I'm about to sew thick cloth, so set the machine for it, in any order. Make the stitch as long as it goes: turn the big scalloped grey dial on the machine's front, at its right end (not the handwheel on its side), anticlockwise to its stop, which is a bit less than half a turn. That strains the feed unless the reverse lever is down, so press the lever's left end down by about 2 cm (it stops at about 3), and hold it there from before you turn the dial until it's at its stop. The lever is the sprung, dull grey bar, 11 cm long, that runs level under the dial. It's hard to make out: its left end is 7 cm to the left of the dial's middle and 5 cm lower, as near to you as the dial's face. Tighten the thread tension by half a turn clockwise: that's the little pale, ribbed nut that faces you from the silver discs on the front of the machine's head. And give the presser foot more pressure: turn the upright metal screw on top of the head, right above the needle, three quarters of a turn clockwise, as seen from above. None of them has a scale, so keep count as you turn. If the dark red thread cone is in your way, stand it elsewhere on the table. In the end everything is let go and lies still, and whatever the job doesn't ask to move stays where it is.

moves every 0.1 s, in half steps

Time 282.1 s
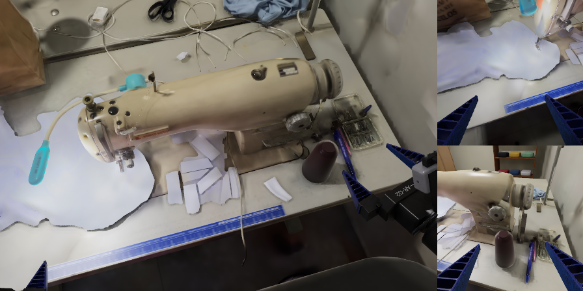C563 R569663328452527583586497551104e629616213 L415666281499560580600502500103e428639165

R496510499 L504488508498490487495
R492518498498502499500 L509476518498478474495
R486536498494504500500 L518448537497460455484
R480548498492504500500 L525432548495446436486
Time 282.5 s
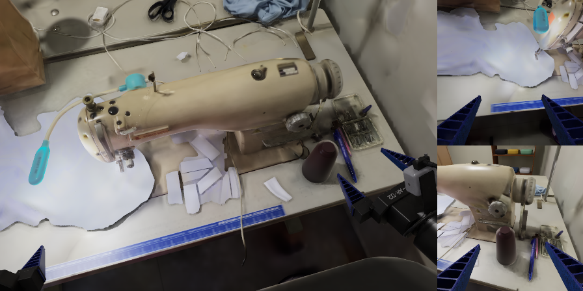C563 R567668328454529583587498549104e627620213 L418661285497564577594475524090e424642175

R478554495492504498500 L527418556496440432480
R478552495492504498500 L527418554496438432486
R484540497494504500500 L530422558493436433482
R488528498496502501500 L530428559492434432488e446456640
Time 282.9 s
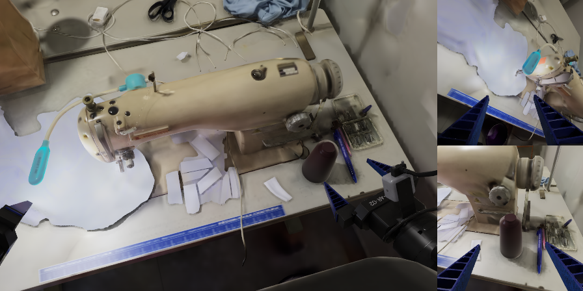C563 R563677327456534583588500547104e623628213 L424646295496569572551439561067e415643203

R494516498 L530436564491432434486e452440634
R498506499 L529444563487426433491e459426626
L533450571485424435491e462406616
L532456573482420436494e467392607
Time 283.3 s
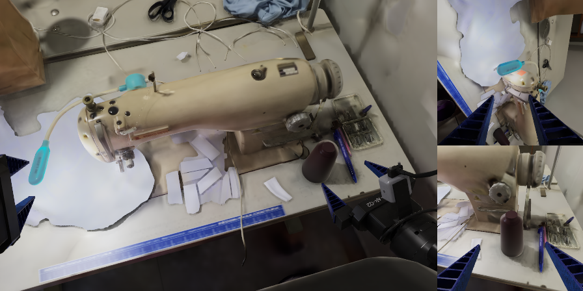C563 R563678327456534583588500547104e622629213 L430636307495577564487436576053e408629225

L533466575479416439494e484390606
L533470577477412440500e503394606
L531476577477410445495e523400601
L529478576477412451500e538412593
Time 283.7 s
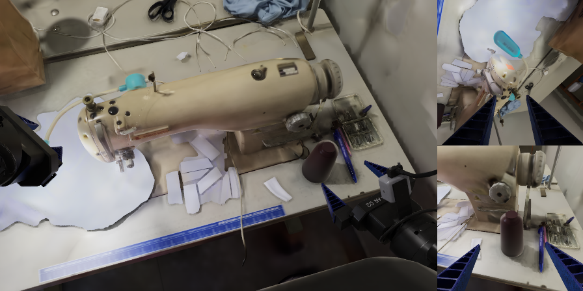C563 R563678327456534583588500547104e622629213 L436631323495588548422467553047e409610245

L528486572477418459500
L527492569478418462500
L523504568479414466495
L519512567478414470495
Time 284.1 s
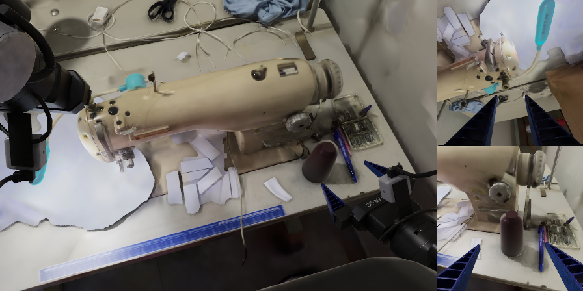C563 R563678327456534583588500547104e622629213 L441630337496595531400497498043e423598261

L516512549481436480500
L510508535488456486500e552446529
L503504518494476494500e520464510
L492500504497492501500
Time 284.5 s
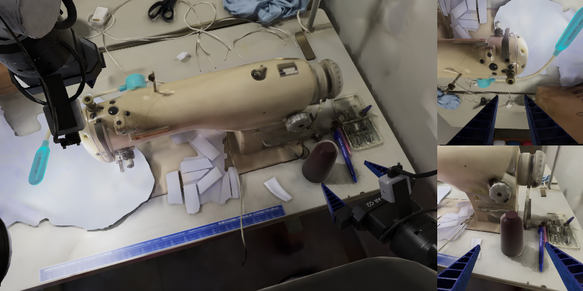C563 R563678327456534583588500547104e622629213 L443632343497597523404504471041e433590267

hold
hold
hold
R490510520500500500491 L501518504
R480520538500500500491 L500534508
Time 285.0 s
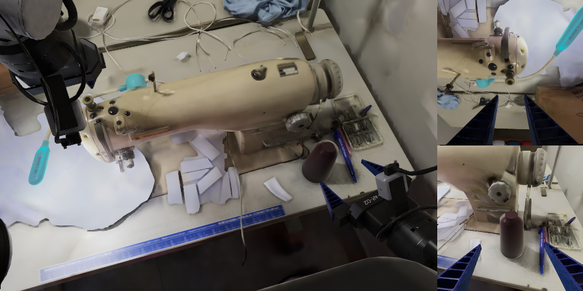C563 R562680330456535583588500547098e621631216 L443634344497597523404504471041e433591267

R470528556500500500483 L501554511
R467536565500500500488 L500562513
R473526552500500500490 L500550508498500499495e493512496
R484518533500500500495 L499532504500500500495e491500495
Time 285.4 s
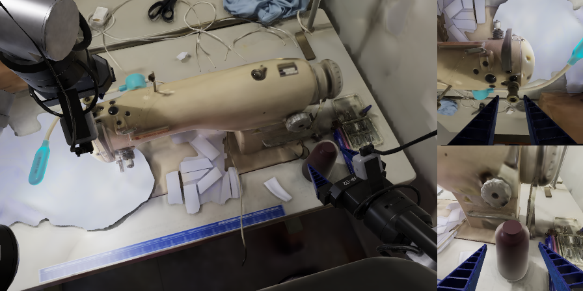C563 R557685340456535583588500547083e617639225 L444643346498597522404505471039e433595267

R492508512500500500460 L493510502501500503469
R497502503500500500460 L500504500500500500471
R498500499500500500471 L500500500500500500483
R498500499499500502487 L500500500500500500490
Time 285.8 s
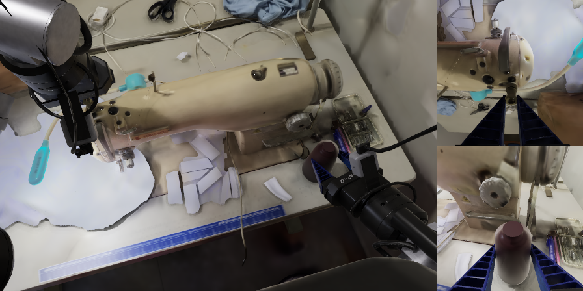C563 R556686341456535583588499547052e617640227 L443645346497597523404504471018e432595267

R500500500499500502487 L500502500500500500490
R500500500500500500487 L498502499500500500490
R500490500 L498500499
R500482500
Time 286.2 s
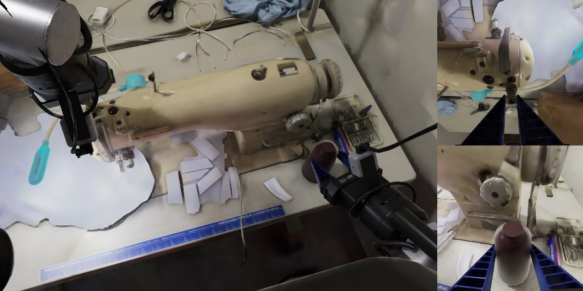C563 R555686341456535583588499547052e617640227 L443645346497597523404504471018e432595267

R501468503
R501460503
R501472503
R502488501 Le496490499
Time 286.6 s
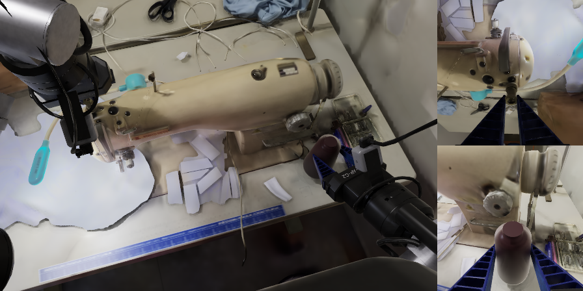C563 R555681341456535583588499547052e618638227 L443645346497597523404504471018e432595267

Le498490499
R502496501
R501494503
R501496503
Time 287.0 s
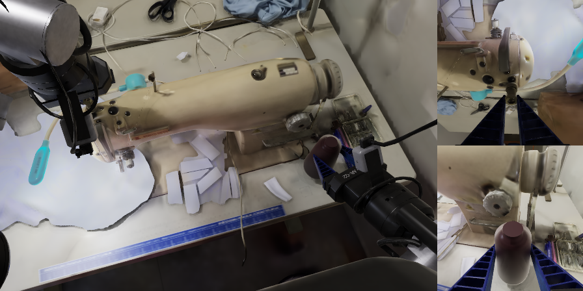C563 R556681341456535583588499547052e618638227 L443645346497597523404504471018e431594266

hold
hold
hold
hold
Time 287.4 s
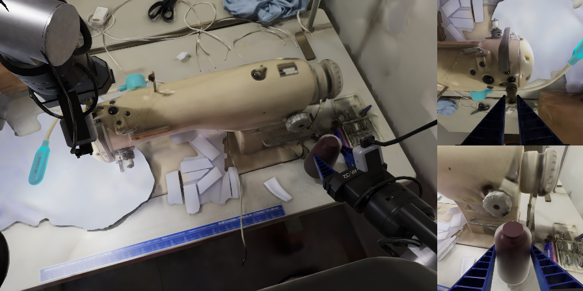C563 R556681341456535583588499547052e618638227 L443645346497597523404504471018e431594266

R513496500500502500490 L500500500498520506490
R524496497500504500490 L500500500499542510490
R524496497500504500490 L500500500500540508490
R523496499500504500490 L500500500498534508490
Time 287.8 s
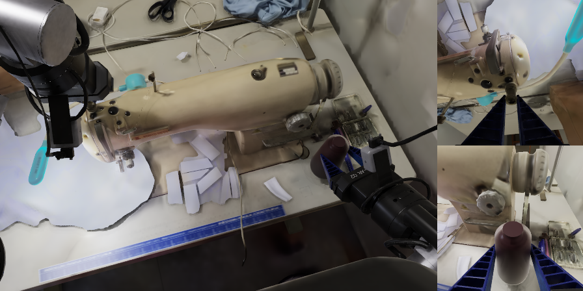C563 R560680341458535584590500545052e619637225 L444645346498597523400498496018e430593266

R525494499500504500490 L500500500498534508490
R530496499500506500490 L500502500500532508490
R530496499 L500502500500532508490
R530496499500504500490 L500500500500534508490
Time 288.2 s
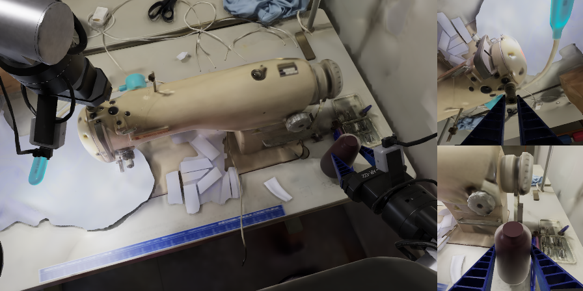C563 R565679341461535585591500542052e621635223 L444645346497597523402493521019e430593266

R532498499500506500490 L499500502498532508490e496486499
R519500500 L499502502499520504490e498484499
R518500501500504500490 L497502501500520506490
R524500503500504500490 L499500502500528508490
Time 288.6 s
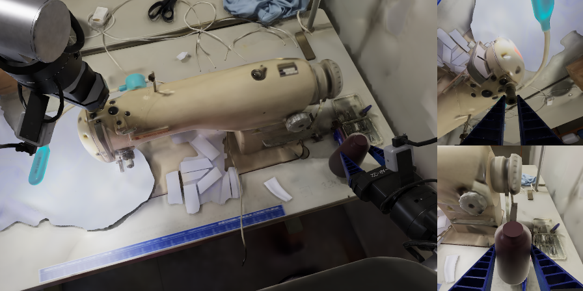C563 R570678341464535587592500539052e621633222 L444645346498597522408489538020e430591266

R530502503500506500490 L500500500500532508490
R530500503 L499502502500532508490
R530500505500506500490 L499502502500532508490
R532500506500506500490 L497500501500532508490
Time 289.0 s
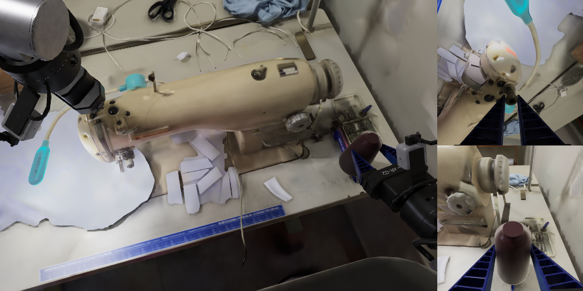C563 R576678342467534588594500535052e622632221 L444645346498597522421484559020e430590266

R522502503 L497500501500522506490
R522502503499504497490 L499502502498520506490
R526502504500506500490 L499502502500528506490
R530502505500506500490 L497500501500532508490
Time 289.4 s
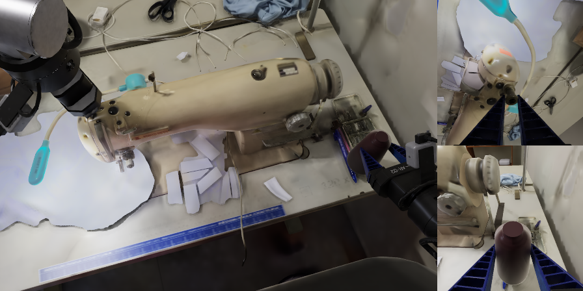C563 R581678343470534589595500532052e623631220 L444645346498597522435482573021e431589266

R532504506500506500490 L497500501500532508490
R530502505500506500490 L497502501500532508490
R530502505 L497502501500532508490
R520502504498504499490 L497500501498520506490
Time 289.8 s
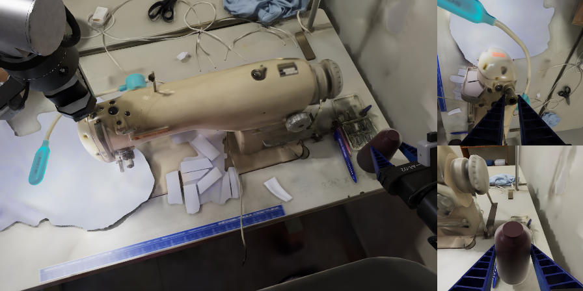C563 R586679344473534590596500529052e623630220 L444645346498597522454479586021e431589266

R522504505 L499500502498522506490
R520506504500504500490 L499502502500530508490
R524508503 L497502501500530508490
R522508503500504500490 L499500502500528506490
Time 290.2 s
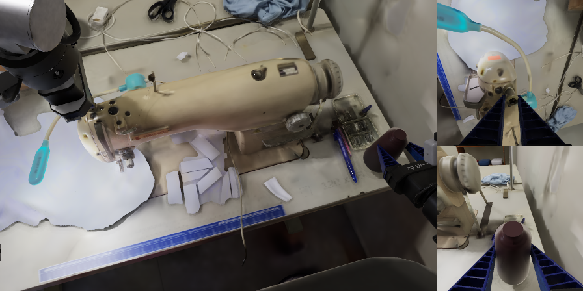C563 R591680345475535590596500527052e624630221 L444645345498598522474478594021e432588267

R520506504 L499500502500526506490
R518506503500504500490 L499500502500522506490
R516506503 L499502502500520506490
R511504504 L499502502501516504490
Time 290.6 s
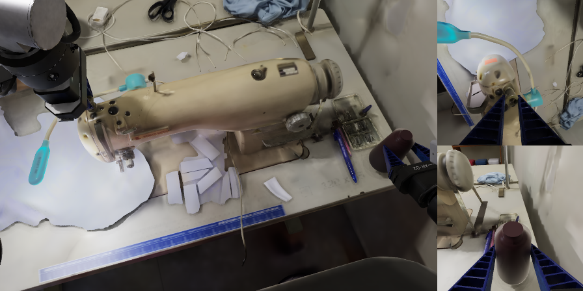C563 R594681345477535591597500525052e624630221 L444645345497597522490478597021e433588267

R508506502 L499500502501520504490e502488501
R504508501 L499500502498524506490e506488502
R502512501 L497502501498524506490
R501512503500502500490 L499500502500522506490
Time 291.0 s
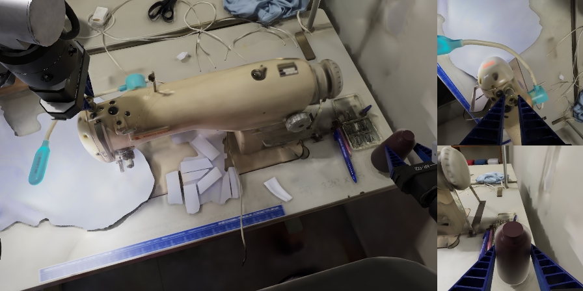C563 R595682346477534591597500524052e624630221 L444645345498598522507478597021e434586267

R501512503 L499500502500520506490
R502510501 L499502502500522506490
R502510501 L499502502500522506490
R500512500 L499502502500522506490
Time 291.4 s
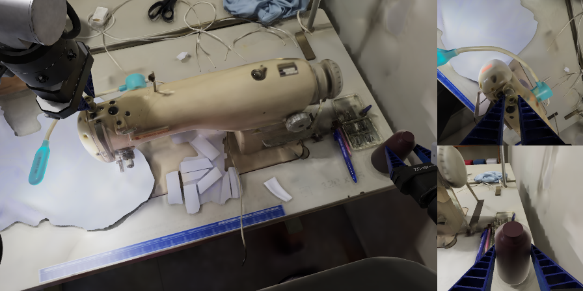C563 R596684346478534591597500523052e623631221 L444645345497598522523479595021e434586268

R500512500 L499502502501520504490
R500510500 L499502502500538508490
R500510500 L499502502498558514490
R500512500 L499502502497562516490
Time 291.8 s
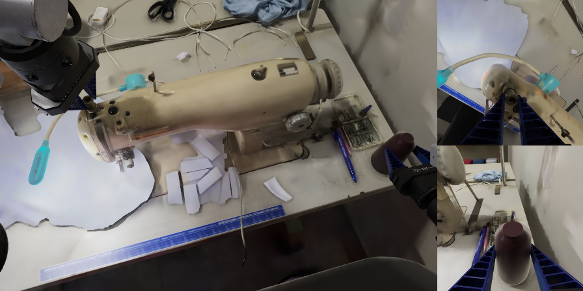C563 R597686346478534591597500523052e623631222 L444645345497598522555483582020e436585268

R498510499 L499502502499538510490
R497504501 L499502502498554512490
L499502502498588520490
L499502502497596522490
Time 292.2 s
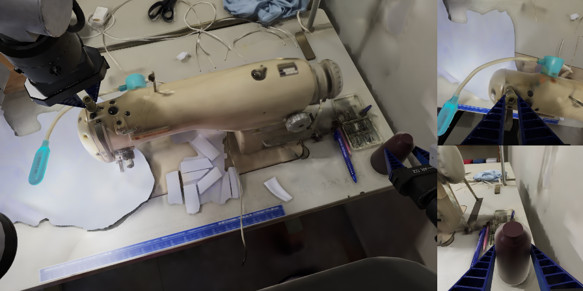C563 R597686346478534591597500523052e623632222 L443645345497597522590493543019e438585269

L499502502497598522490
L500502500497598524490
L500502500497596524490
L500502500497598524490
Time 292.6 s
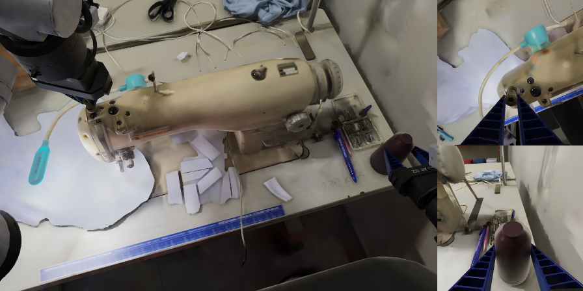C563 R596686346478534591597500523052e623632222 L443645345497597522595509471019e439584269

L499502502497598524490
L499502502497598522490
L499502502497598522490
L499502502498584520490
